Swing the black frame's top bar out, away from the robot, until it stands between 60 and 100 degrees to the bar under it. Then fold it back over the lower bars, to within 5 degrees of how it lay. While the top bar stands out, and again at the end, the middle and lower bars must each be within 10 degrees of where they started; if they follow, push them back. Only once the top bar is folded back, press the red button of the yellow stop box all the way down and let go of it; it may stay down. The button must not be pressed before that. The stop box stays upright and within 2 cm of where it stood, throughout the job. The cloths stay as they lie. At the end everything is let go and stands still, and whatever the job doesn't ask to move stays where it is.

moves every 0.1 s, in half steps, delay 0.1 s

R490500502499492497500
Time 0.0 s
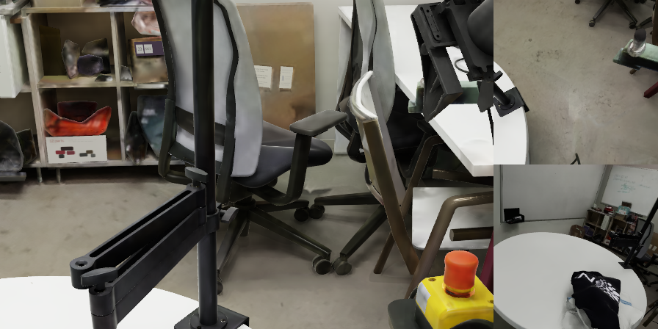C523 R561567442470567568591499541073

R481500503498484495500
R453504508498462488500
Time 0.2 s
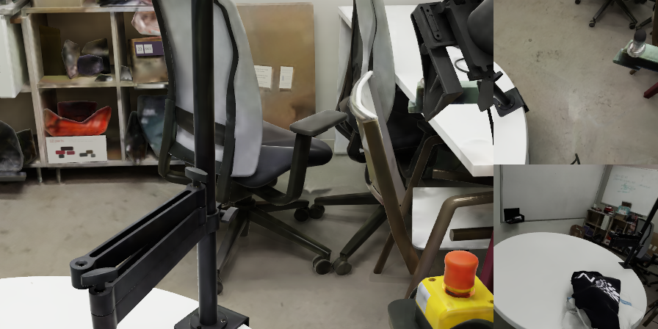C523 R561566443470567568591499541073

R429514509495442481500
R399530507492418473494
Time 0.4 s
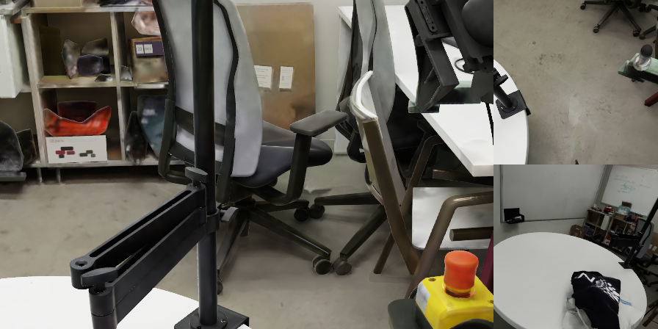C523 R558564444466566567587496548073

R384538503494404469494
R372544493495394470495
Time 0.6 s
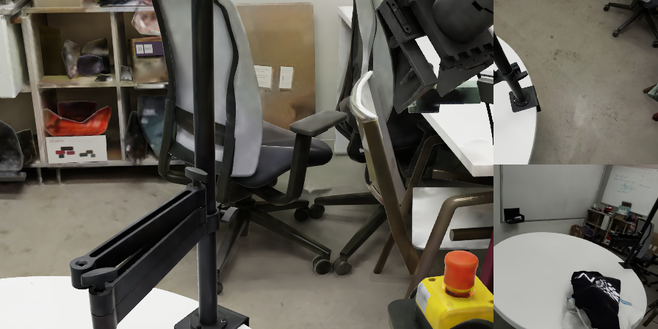C523 R549565447457568559576492564066

R367546485498388473500
R371548475500390478495
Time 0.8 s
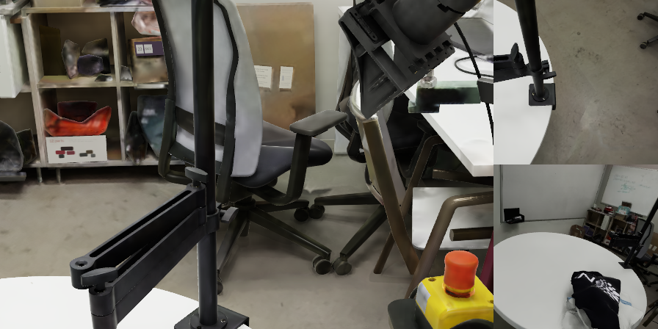C523 R538567448448571547556487581065

R375550471503392482500
R395550466503406488500
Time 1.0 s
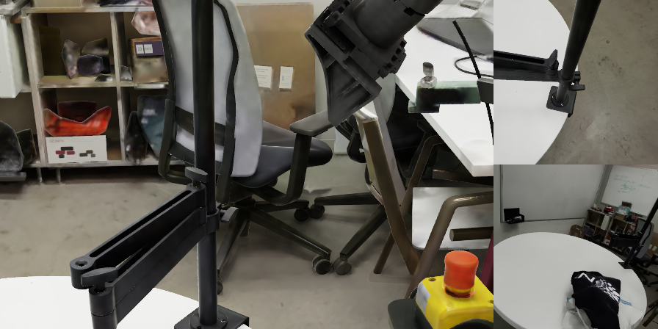C523 R527569448440573534532483593062

R411548464502418490500
R440542468499440493496
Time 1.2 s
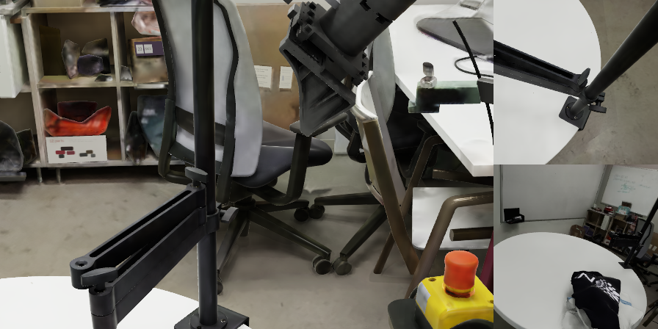C523 R518571446436574521509480598060

R460534472498456495500
R482528477495474496500
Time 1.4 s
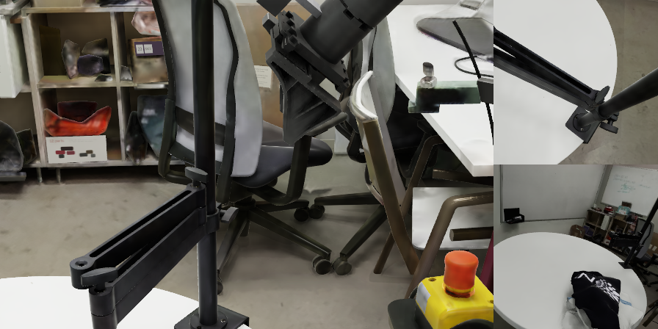C523 R513573445434574513495478597056

R493524482493484495500
R497524486492490494500
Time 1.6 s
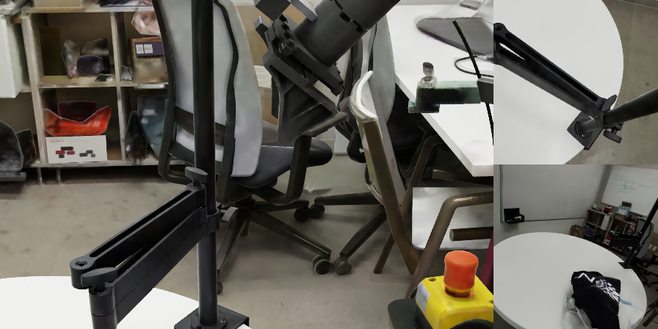C523 R512573444433573510490477597055

R499524487492494494500
R499526487492494494500
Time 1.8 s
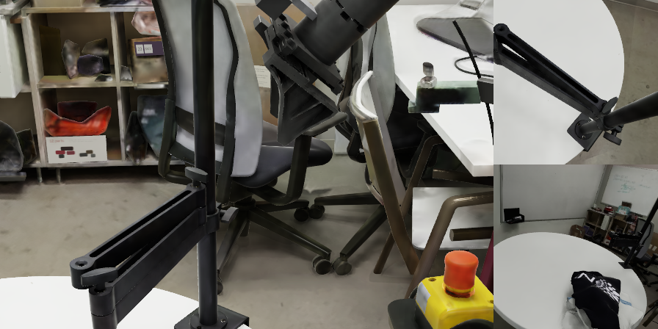C523 R511573444432573509488477597055

R501528487490496493500
R501526487492496494500
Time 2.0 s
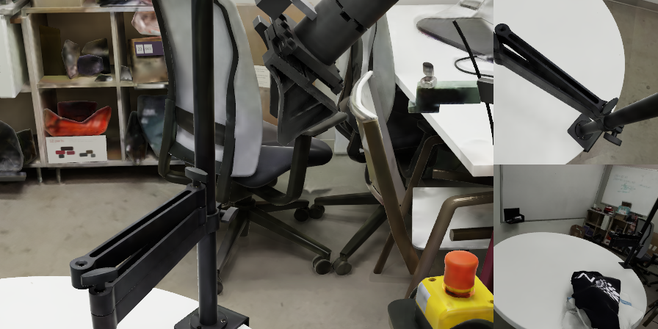C523 R511573444433573508487477597055

R499520491493498495500
R501508494
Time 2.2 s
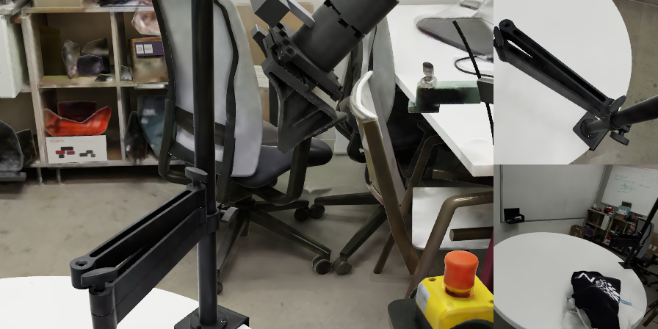C523 R511575443434575506486480597055

hold
hold
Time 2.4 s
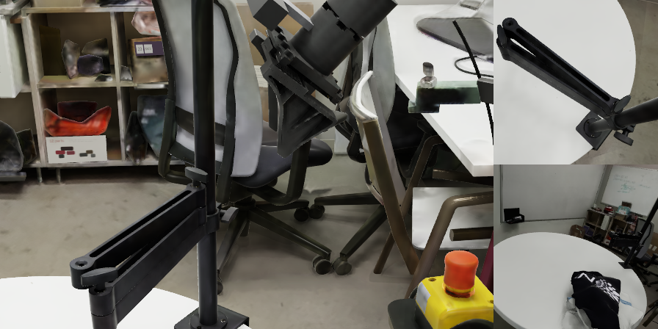C523 R511576442434575505486481597055

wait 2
R490500498502494501500
R480502496502486501500
R447506486505466504496
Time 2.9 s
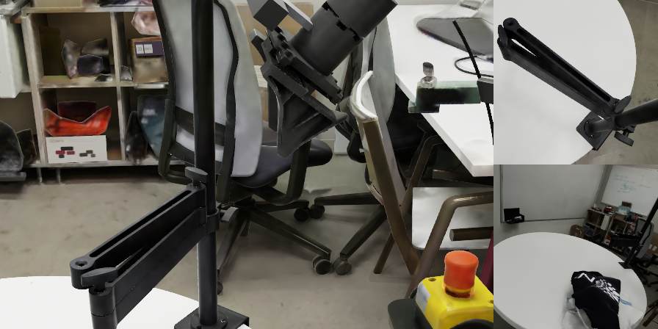C523 R511576442434575504484481597055

R418508478506448507500
R386516460510428513492
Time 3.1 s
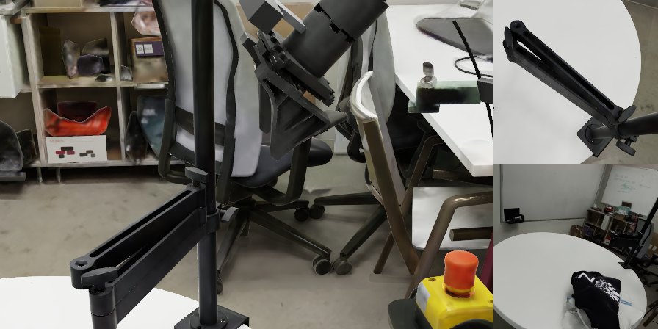C523 R507577442434575500477480595051

R369522444512416518500
R368530428512410523492
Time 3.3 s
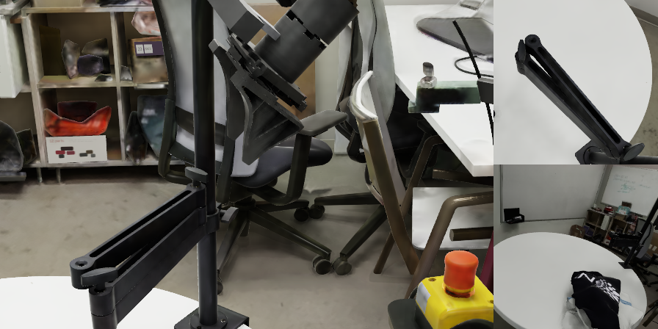C523 R497578439432573489461477589046

R369534420510408528500
R381540417508414532500
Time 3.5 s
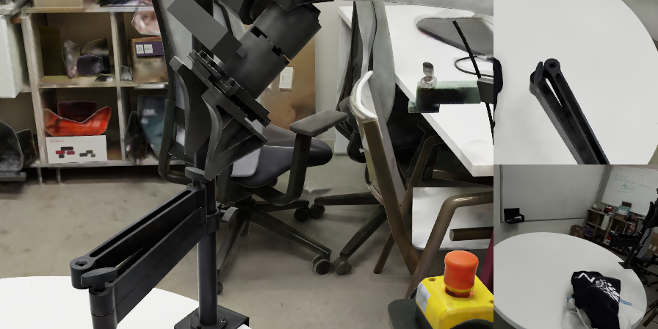C523 R486582434433570475443472577040

R391544414507420534500
R418552426505436530500
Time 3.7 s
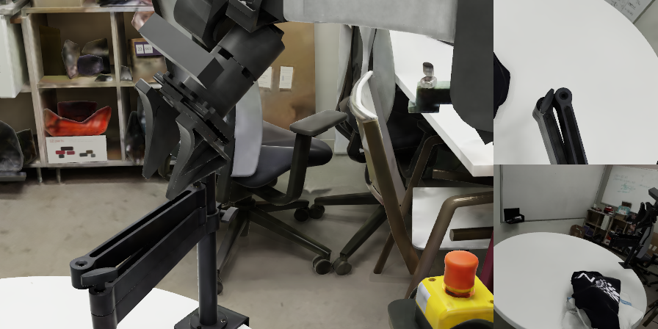C523 R476586428435566462429467562039

R434554441505450528500
R455550472503470519500
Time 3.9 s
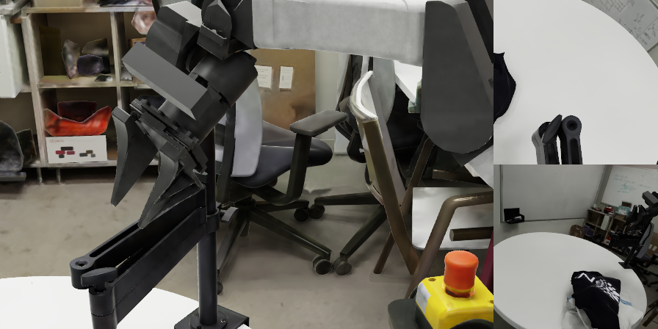C523 R469591421438562451422462550039

R461544499504484515500
R469542513504494510500
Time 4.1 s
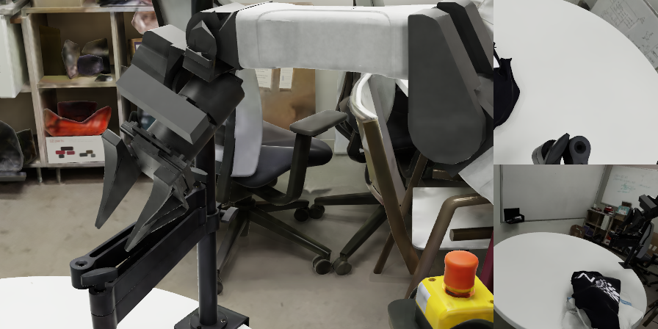C523 R466595417441559446420459543039

R472536519505498509500
R480518516505498509494
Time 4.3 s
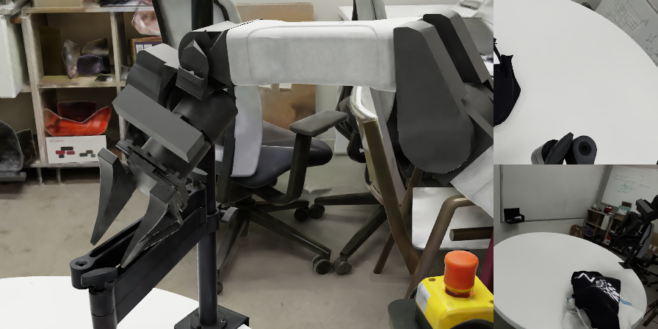C523 R465600417441559445419459542039

R489512511503500508494
R497510507503500508488
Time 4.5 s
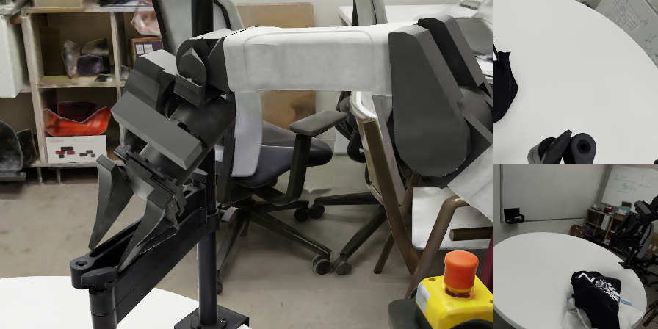C523 R464601418441559445419458541033

R503512503
R500500500500500500500
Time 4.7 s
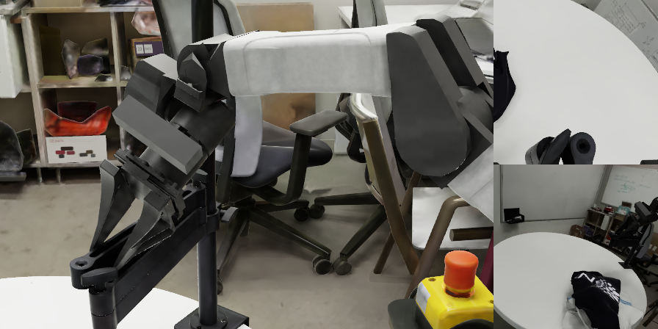C523 R463602418440558444420456541027

R500500500500500500500
hold
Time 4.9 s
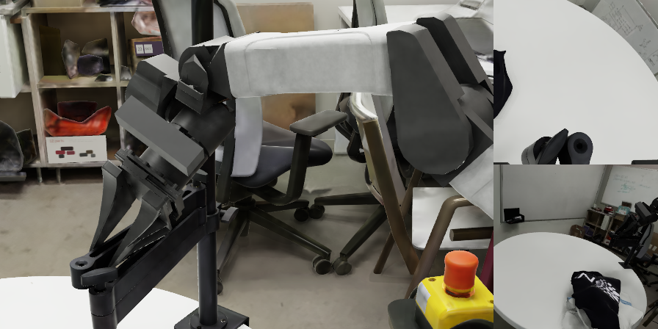C523 R463601418439557444421455541024

hold
hold
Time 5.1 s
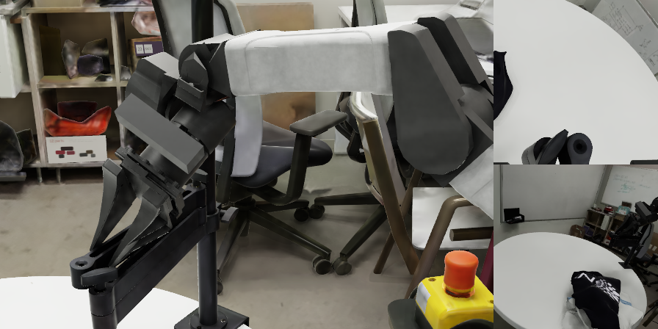C523 R463601418439557444421455541024

hold
R499504502
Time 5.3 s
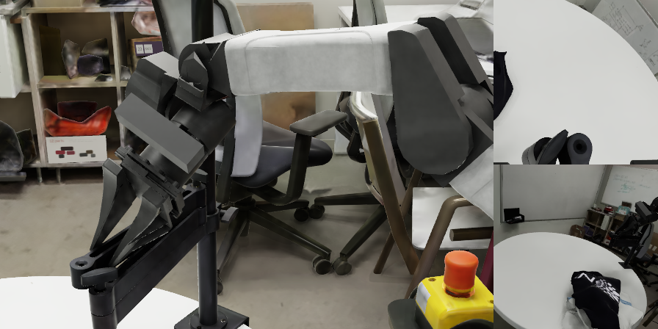C523 R463601418439557444420455541024

R478534532518504503476
R456562562538508508476
